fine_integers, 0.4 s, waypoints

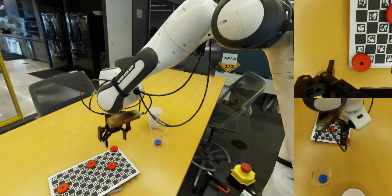R 589 111 57, -9 3 -100, 20 98 1, 83. Camera 120 451 561, 59 -68 -43, -74 -67 4
58907,11116,5685,-3044,-30386,-289,8341

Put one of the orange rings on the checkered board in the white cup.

60258,11343,2362,-3186,-30578,-88,8326
